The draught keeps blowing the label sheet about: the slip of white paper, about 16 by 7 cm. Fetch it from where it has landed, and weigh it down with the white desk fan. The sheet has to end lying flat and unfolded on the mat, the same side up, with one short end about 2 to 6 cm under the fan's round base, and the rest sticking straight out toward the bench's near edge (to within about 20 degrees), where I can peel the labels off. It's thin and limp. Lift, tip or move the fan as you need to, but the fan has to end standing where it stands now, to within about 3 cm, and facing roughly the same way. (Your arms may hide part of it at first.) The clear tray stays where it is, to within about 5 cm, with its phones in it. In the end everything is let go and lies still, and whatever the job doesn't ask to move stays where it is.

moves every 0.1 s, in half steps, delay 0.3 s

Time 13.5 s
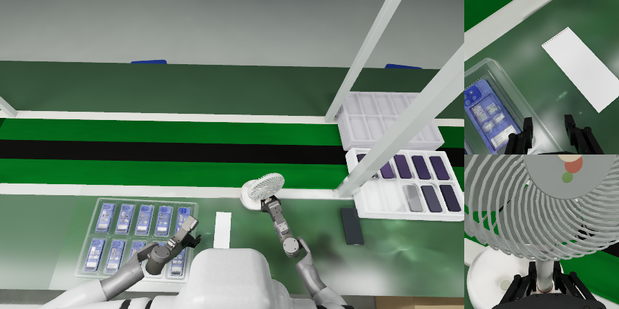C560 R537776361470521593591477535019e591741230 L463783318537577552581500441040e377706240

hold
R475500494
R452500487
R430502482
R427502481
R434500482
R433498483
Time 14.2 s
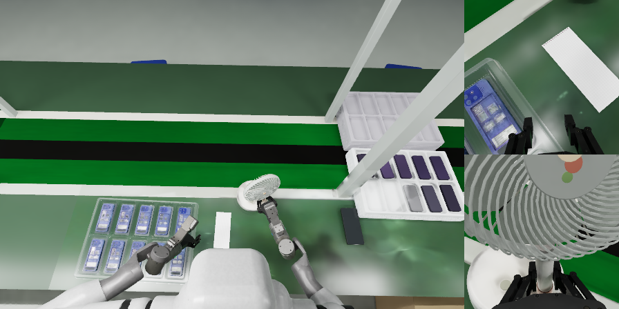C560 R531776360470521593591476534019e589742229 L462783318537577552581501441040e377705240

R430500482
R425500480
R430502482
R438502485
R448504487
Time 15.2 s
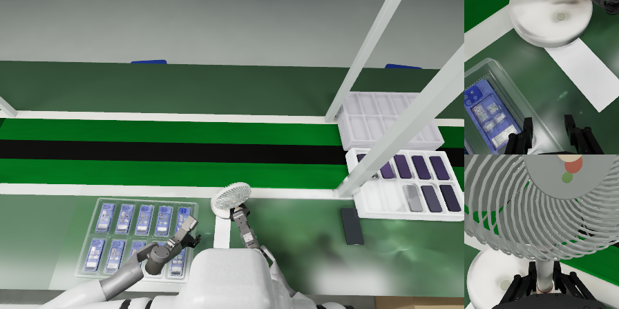C560 R503777352470521593591477535019e574747229 L462783318537577552581501441040e377705240

R491506500
R494508501
R496514500
R494508501
R494504501
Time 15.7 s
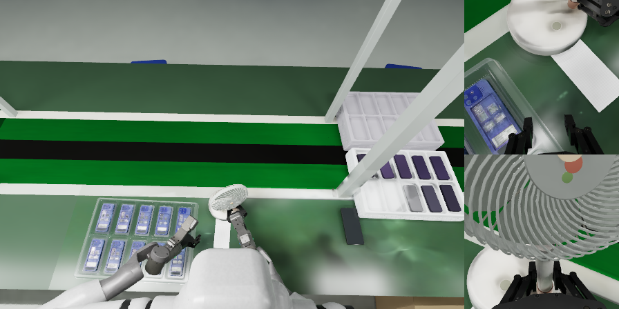C560 R500780351470521593591477535019e571748229 L462783318537577552581501441040e377705240

R494504501
R496506500
R496506500
R496504500
R496504500
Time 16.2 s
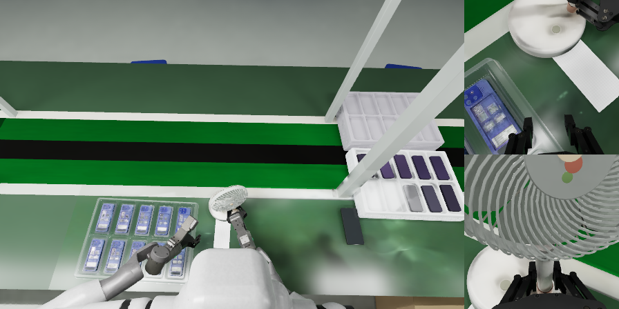C560 R500782351470521593591477535019e571748230 L462783318537577552581501441040e377705240

R496504500
R496504500
R496504500
R496504500
R495504498
R497504497
R497504497
R497502499
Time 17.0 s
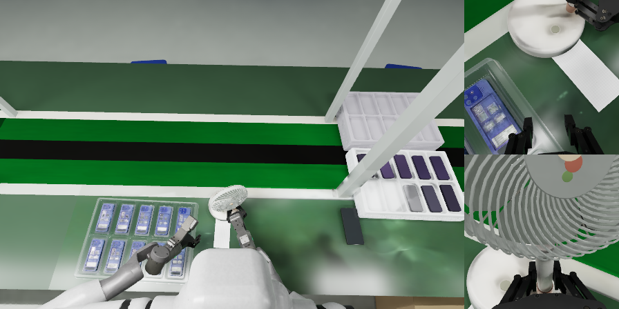C560 R500782351470521593591477534019e571748230 L462783318537577552581501441040e377705240

R497502499500500500522
R497502499500500500522
R499502498500500500517
R504502498
R504502498
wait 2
R513496472497500499509
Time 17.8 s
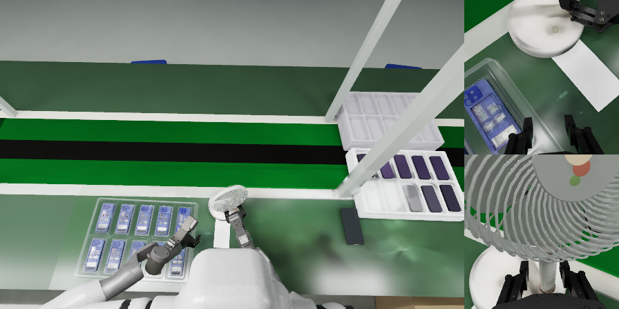C560 R499782351470521593591477535039e571748229 L462783318537577552581501441040e377705240

R523490445496500500509
R520492447496500502505
R525492449495500503507
R529488449490502502506
R528492452490502502500
R516494473
R517498479494502501505
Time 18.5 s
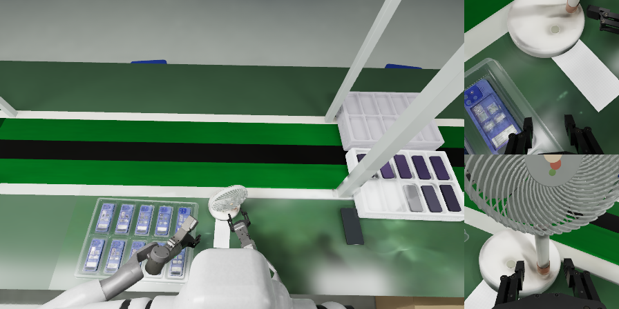C560 R504780340470524592591479535051e577744221 L462783318537577552581501441040e377705240

R519494478490502502505
R516496477490502502500
R514496483495500503500
R510498484496500502500
R509498487496500500500
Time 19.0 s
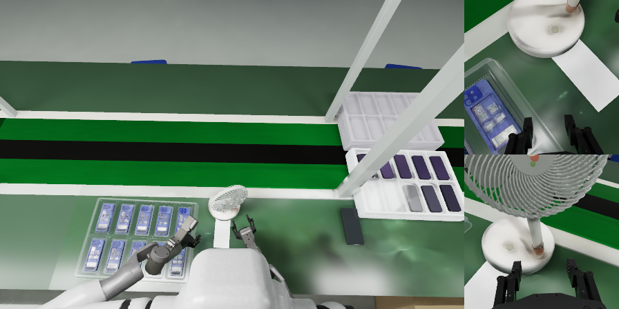C560 R509778332471530591592483535057e582740214 L462783318537577552581501441040e377705240

R509498487494502501500
R510498489
R510498489496500502500
R507500492
hold
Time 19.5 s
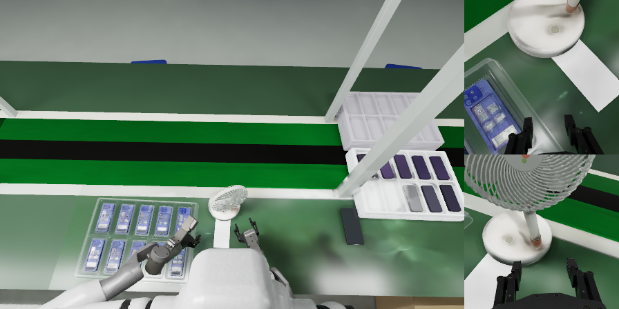C560 R512778329471533590593486535057e584738211 L462783318537577552581500441040e377705240

hold
hold
hold
hold
hold
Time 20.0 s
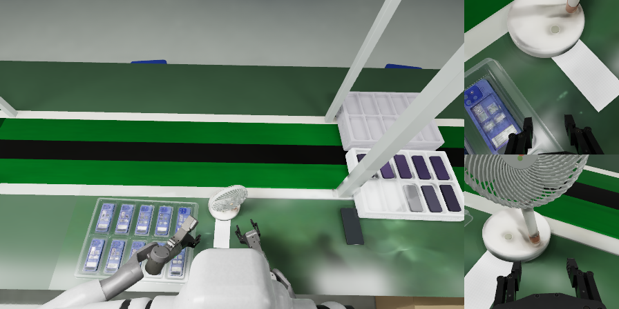C560 R513777328471534589593487535057e585737210 L462783318537577552581500441040e377705240

hold
hold
hold
hold
hold
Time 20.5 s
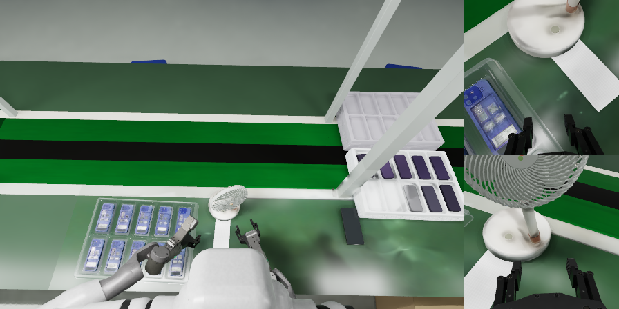C560 R513777328471534589593487535057e585736210 L462783318537577552581500441040e377705240

hold
hold
hold
hold
hold
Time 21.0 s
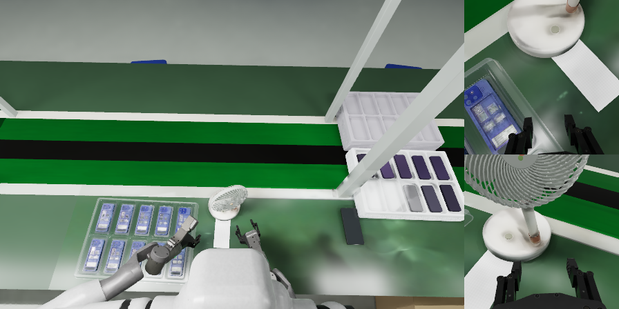C560 R513777328471534589593487535057e585736210 L462783318537577552581500441040e377705240

done
